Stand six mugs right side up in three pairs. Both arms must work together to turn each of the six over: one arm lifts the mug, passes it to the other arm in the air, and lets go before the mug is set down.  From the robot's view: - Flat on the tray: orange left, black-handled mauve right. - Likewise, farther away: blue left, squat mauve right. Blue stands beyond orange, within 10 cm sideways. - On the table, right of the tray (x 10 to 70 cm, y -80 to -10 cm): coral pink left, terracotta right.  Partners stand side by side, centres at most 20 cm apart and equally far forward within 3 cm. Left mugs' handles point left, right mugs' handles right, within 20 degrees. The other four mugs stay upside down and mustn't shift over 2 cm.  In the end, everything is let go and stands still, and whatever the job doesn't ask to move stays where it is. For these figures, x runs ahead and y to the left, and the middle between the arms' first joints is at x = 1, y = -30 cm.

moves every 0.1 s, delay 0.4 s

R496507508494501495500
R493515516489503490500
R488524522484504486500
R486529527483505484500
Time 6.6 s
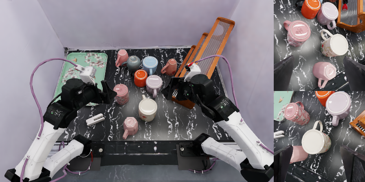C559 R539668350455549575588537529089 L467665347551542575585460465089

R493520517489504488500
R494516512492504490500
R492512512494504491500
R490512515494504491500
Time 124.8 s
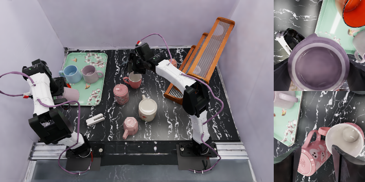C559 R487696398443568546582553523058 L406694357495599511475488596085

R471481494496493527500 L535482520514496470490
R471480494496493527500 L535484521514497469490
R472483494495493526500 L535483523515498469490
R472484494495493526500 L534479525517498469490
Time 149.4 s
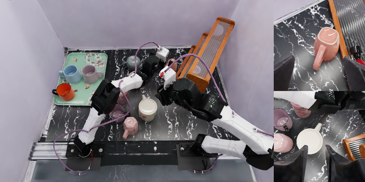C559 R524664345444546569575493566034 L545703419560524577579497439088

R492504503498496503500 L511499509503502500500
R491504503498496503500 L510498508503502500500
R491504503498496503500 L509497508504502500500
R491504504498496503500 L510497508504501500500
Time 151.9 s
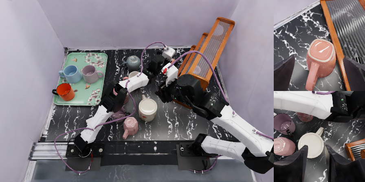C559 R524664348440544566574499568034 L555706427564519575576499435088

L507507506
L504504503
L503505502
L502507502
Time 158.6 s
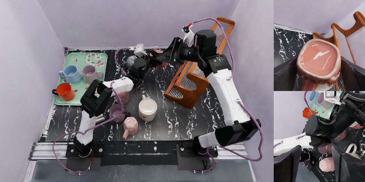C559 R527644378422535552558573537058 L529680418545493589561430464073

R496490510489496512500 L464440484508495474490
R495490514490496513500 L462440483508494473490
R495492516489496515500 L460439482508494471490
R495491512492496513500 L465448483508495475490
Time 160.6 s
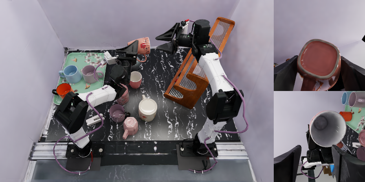C559 R523643401410517540519598501058 L497648404508471595502405470073

R490508498497497502500 L485479491507499492490
R492508497498497501500 L487481491506500493490
R492510497497497501500 L488481492506500494490
R493510497497497501500 L488482492506500495490
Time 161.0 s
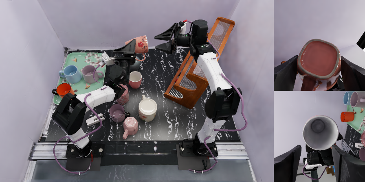C559 R521643403409515539516599499058 L494646403504470595497405470073

R493510497497497500500 L489482492506500495490
R494509497498497500500 L490483493506500496490
R496505498 L494486495505500497490
R498504499 L499493497503501498490
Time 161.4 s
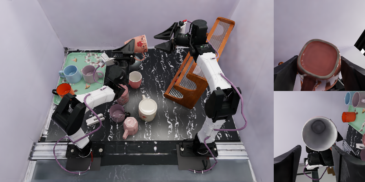C559 R521643403409514539515599499058 L493645403503469595495405469073

R500503500 L502500499
L504505501
L504506502
L504505502
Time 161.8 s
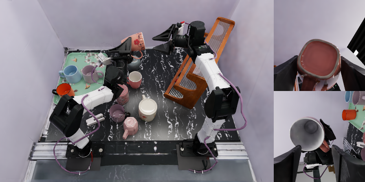C559 R519645402408515536515599498058 L490640401501463593491407464073

L504505501
L504505501
L503505502
L503505502
L502505502
L502505502
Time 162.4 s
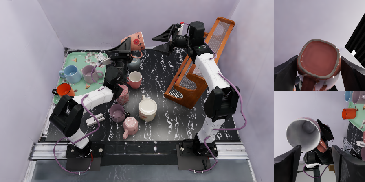C559 R519645402408515536515599497058 L490640401501463593490408463073

L502505502
R485501498500498499500 L501504502
R473503496500496499500 L501504502
R471503496500496499500 L501503501
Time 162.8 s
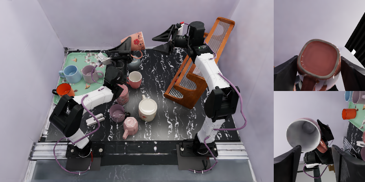C559 R519646402408515536515599497058 L491640401502463593490407463073

R471502498501496499500 L501503501
R477496501 L501502501
R481492502503500499500 L501502501
R483491502504500499500
R487490502504501499500
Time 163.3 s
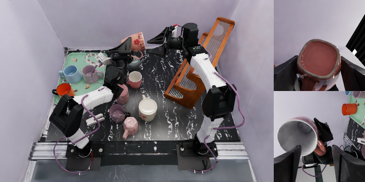C559 R511650400406517528516599495058 L491640401502464593491407464073

R490492503503502499500
R492494503503503499500
R491495503503502500500
R490495503503502500500
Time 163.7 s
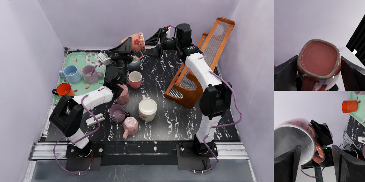C559 R505650399405517526517599496058 L491640401502464593491407464073

R490495503503502500500
R491495504503503500500
R494494504503503500500
R496493504503503500500
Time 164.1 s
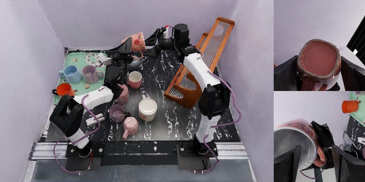C559 R503651399405518526517598496058 L491641401502464593491407464073

R498493504502503500500
R499493504502502500500
R499493504
R498493503
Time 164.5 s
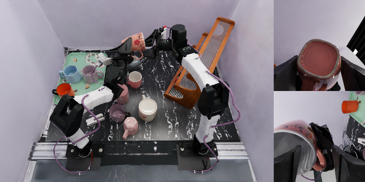C559 R501652399405518526518598497058 L491641401502464593491407464073

R499492503
R499492502
R499494500
hold
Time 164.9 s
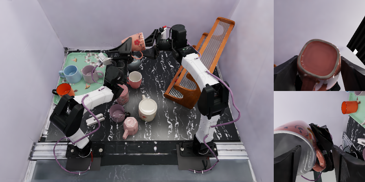C559 R501652400405518527518598496058 L491641401502464593491407464073

hold
R500502499
R501502500
R501502500
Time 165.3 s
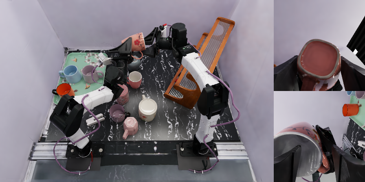C559 R501649400406517528517599499058 L491641401502464593491407464073

hold
hold
hold
R501501500500500500460
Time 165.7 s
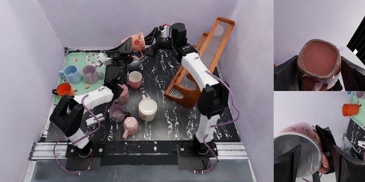C559 R501650400406517528517598498058 L491641401502464593491407464073

R500501500500500500460
R501501500500500500460
R500501500500500500480
R501501500500500500486
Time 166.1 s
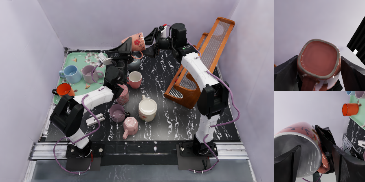C559 R501650400406517528518598498048 L491641401502464593491407464073

R500499501501500501491
R500499501502500501492
R500499501502501501492
R500497501 L499501500499500500517
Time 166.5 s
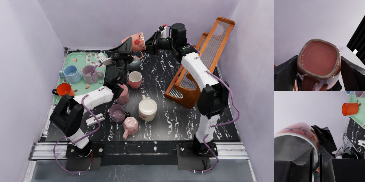C559 R501650400406518528518598496010 L491641401502464593491407464073

R500495501 L499503500499500500517
R500491500 L500506500500500500517
R500485499501499501494 L501512501
R500482498502499501494 L497517498498499503500
R500480498502499501494 L493520494498499503500
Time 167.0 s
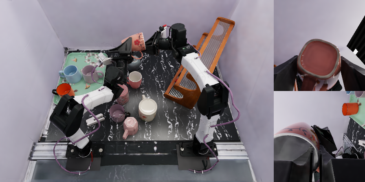C559 R501651400406518529518598496007 L491640401502463593489408463087

R505479500503500499494 L485526486497499504500
R509476501504500497494 L478527478496499505500
R511480501507499494494 L471523470495499505500
R510488499509499492494 L467517467496500505500
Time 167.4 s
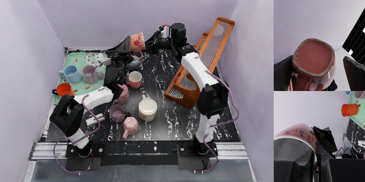C559 R501651401406519529518598496008 L490640400501461592487409461088

R512499499509499490494 L467519468495500505500
R513511500509499487494 L473530472487501510500
R513517502510499485494 L481541474480503515500
R515519502511498484494 L490547479473504520500
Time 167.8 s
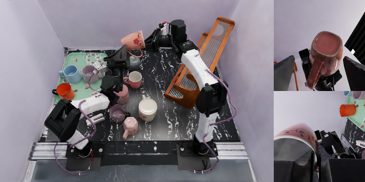C559 R501648402407522528523597501008 L483646391502463593487408463088

R516519501512498483494 L496554483469505523500
R518516499513496483494 L502565489465505525500
R519514498514496483494 L505573491462506527500
R520512496514494484494 L505570489462507527500
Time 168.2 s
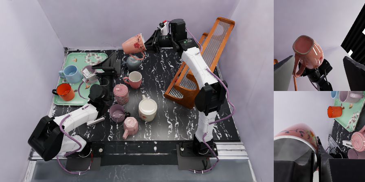C559 R503656403410534529537593508008 L473645379503467594488406467088

R521511494513494484494 L503562484464507525500
R521510493513493484494 L500557479465507524500
R522509493513493484494 L498558476466507524500
R522508491512492484494 L496559474465507524460
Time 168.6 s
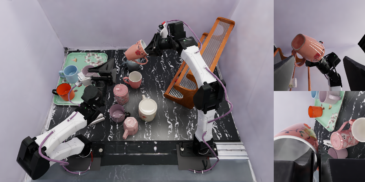C559 R508665403417546531553583518008 L471654375509491599501400491088

R523506490512492485494 L494558472465507524460
R524504489512492485494 L492556471466506524460
R524503489512492485494 L491554469466506524484
R525504488511492485494 L490556469466506524488
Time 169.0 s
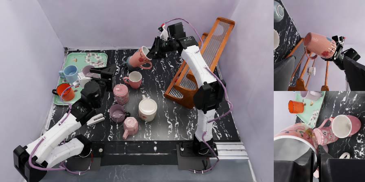C559 R513672402424558531565570530008 L471662370514517598516402514078

R525504486511492484494 L489556467465506524500
R525504485510491484494 L487554466466506523500
R524501485511491484494 L486551464466506523500
R522498487511491485494 L484548463467507523500
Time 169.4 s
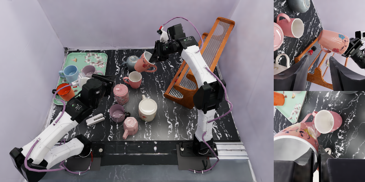C559 R518679402432567532573554542008 L471669364516542590531412536035

R520498489511491485494 L483546462467507523500
R519499494511491485494 L482544460467507522500
R517500497510491484494 L481542459467507523500
R512505503509490484494 L481541458467507523500
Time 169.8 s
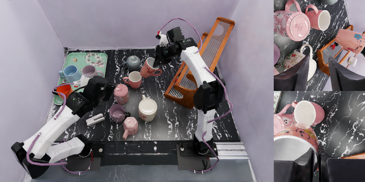C559 R525687401443576531578538550008 L470679358512565575545429554035

R507511508507490483494 L480539458468508523500
R504518513504490483494 L479536458469508522500
R502522516502491484494 L478532460471508521500
R503518513502492487494 L479525464474507519500
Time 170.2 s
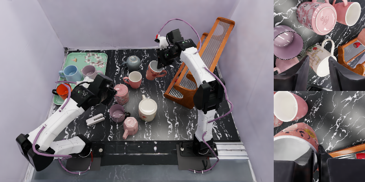C559 R531692403454582534578519559008 L468688352505582557555451567035

R504512504501494491494 L481523468478507516500
R503503499502495495494 L482522472482506514500
R501498497502496498494 L482520474484506513500
R499500496501497499494 L482521475485506513500
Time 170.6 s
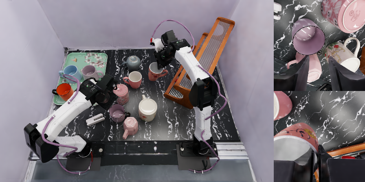C559 R532702409465588533575505566008 L467696345495592538563473573035

R499502495 L481523475485506513500
R498501495 L480524475485505513500
R498501496501498500494 L480523475485505513500
R498499497 L481522476486505512500
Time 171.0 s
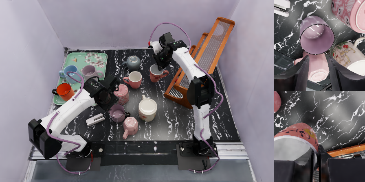C559 R533705410468589532572501569008 L467699344493594532565479573035

R497496497 L481520477486505512500
R497493497 L482517478487505511500
R497491496 L483514480488505511500
R497489496 L483513480489505510500
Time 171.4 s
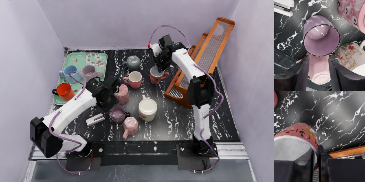C559 R534709409469590531572500570008 L466703342491596528566485574035

R497489495 L483513481489504510500
R497490495 L482512481489504510500
R497490495 L484511482490504510500
R498490495 L486507484492503508500
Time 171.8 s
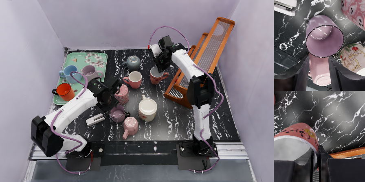C559 R534710410469590531571500570008 L466703342490596527566486573035

R499490495 L489503488495502506500
R500491496 L492500492497500504500
R500491496 L495499496
R500491497 L497499499
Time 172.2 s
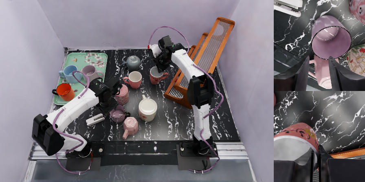C559 R533710410469590531571500570008 L464706339486597521570495572035

R500494498
R500499498 L500499502
R499502499 L500499503
R499503500 L501499502
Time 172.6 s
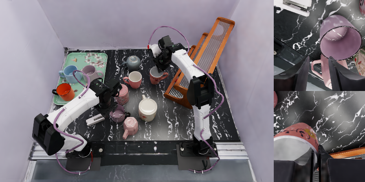C559 R533708409469589532571499571008 L462707336483597518570499571035

R499503500 L501499502
R499503501 L501499502
R499503501
R499502501
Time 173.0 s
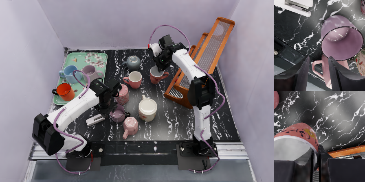C559 R534707409469589532571499571008 L462707337482597518570500571035

R500503501
R500502501
R500502501
R500510501498502498494 L501511503500506499500
R500516500497504497494 L501520506500511499500
R500518500497504496494 L501522507500512499500
R501522500496505495494 L502520509501512498500
R502525501496505495494 L503517510502511497500
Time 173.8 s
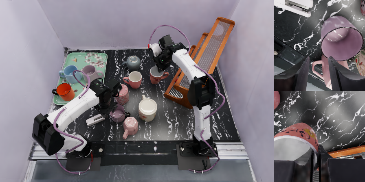C559 R533707408468589532571500571008 L462707337482597518570500571035

R504528501496506495494 L503518509501510498500
R505528502496506495494 L503516507501509498500
R504527502497505495494 L503513507501506498500
R503524504498504496494 L503512506500504498500
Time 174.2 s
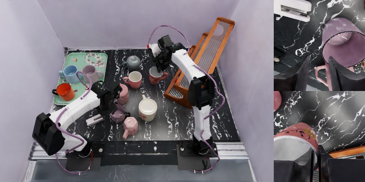C559 R532708408469590532572500570008 L461713337483597519577501564035

R502523504499503496494 L502512506500503498500
R502523504499502496494 L502513505
R503523504499502496494 L501514504
R503520504499502497494 L502511503
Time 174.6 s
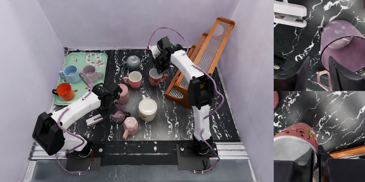C559 R533711407471591530574501568008 L461717338485597521581500559035

R503519504499502497494 L502507504
R503517504499502497494 L502505503
R503516504499502497494 L501505503
R503516504499502497494 L501505502
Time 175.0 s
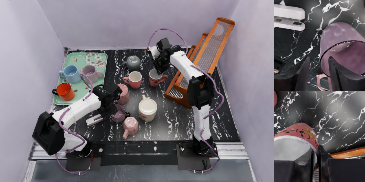C559 R533713407471591530574501567008 L461719338485596522581499559035

R503516504499502497494 L501505502
R503515503499502497494 L501504501
R503512502499502497494 L501503500
R502506501
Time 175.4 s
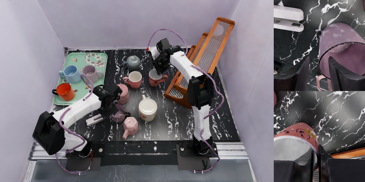C559 R533713407471591531574501567008 L461720339485596522581499558035

hold
R499496500
R498496500
R499496500
